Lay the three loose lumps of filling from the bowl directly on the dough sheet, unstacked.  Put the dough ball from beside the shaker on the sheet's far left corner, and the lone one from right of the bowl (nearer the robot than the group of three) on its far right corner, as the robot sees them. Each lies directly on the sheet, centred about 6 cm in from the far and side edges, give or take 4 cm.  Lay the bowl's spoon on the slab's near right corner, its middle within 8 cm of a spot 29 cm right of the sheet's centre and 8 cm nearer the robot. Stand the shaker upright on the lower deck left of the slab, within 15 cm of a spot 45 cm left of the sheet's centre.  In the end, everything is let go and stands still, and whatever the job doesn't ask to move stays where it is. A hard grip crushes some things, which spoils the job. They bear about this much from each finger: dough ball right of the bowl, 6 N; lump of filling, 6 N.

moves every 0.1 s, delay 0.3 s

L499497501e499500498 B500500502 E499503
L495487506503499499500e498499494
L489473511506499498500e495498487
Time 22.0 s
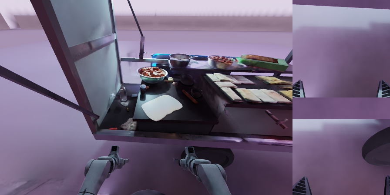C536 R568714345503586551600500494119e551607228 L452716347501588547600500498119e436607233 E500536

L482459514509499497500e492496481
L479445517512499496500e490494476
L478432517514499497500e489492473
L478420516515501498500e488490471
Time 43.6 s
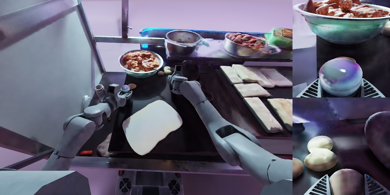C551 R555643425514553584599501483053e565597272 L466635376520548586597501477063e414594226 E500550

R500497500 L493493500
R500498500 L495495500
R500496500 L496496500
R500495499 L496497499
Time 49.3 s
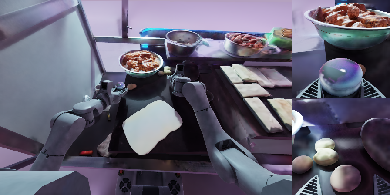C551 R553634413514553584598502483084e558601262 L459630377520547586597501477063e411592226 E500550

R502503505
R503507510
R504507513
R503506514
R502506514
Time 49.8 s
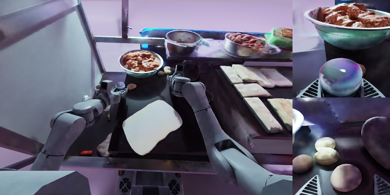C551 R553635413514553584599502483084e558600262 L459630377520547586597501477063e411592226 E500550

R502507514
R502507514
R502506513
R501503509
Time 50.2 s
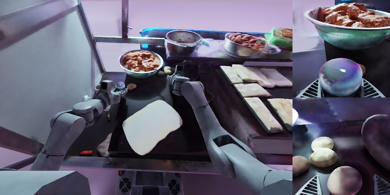C551 R555638419514553584598502483084e558599266 L459630377520547586597501477063e411592225 E500550

R500503508
R500505508
R500505507
R499504505
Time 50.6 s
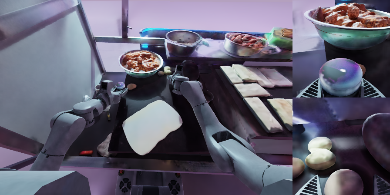C551 R556641422514553584598502483084e559598269 L459630377520547586597501477063e411592225 E500550

R499504503
R498502502501500500488
R498500501501500500488
R498500500500500500494
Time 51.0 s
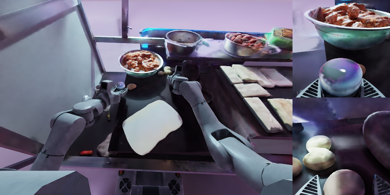C551 R556643424514553584598502483084e559598270 L459630377520547586597501477063e411592225 E500550

hold
hold
hold
hold
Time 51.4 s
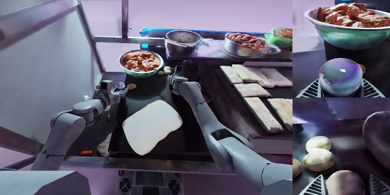C551 R556643424514552584598502482071e558598270 L459630377520547586597501477063e411592225 E500550

R500501500500500499494
R500501500500500499494
hold
hold
hold
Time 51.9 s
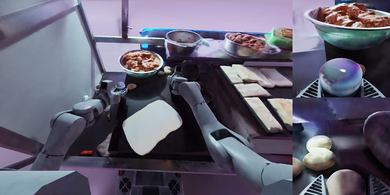C551 R556643424514552584598501482067e558598270 L459630377520547586597501477063e411592225 E500550

hold
R500500500500500500493
R500500500500500500493
hold
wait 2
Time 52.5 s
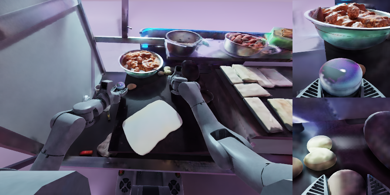C551 R556643424514552584598501482058e558598270 L459630377520547586597501477063e411592225 E500550

hold
R500500500500500500493
R500500500500500500493
hold
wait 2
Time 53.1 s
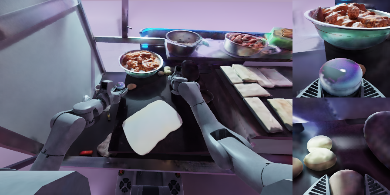C551 R556643424514552584598501482054e558598270 L459630377520547586597501477063e411592225 E500550

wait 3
R500498500
R500497500
R500496500
R500494500
R500489499
R500486497
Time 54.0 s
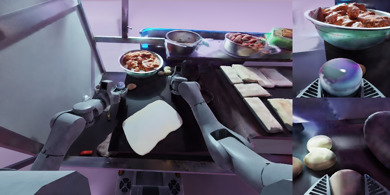C551 R556643424514552584598501483053e558598270 L459630377520547586597501477063e411592225 E500550

R499485495
R498486494
R499490496
R499495498
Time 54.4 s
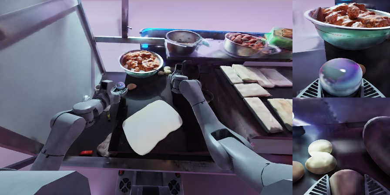C551 R556638423515552584598500483053e558598270 L459630377520547586597501477063e411592225 E500550

hold
hold
hold
L496501501500499499490e503501498
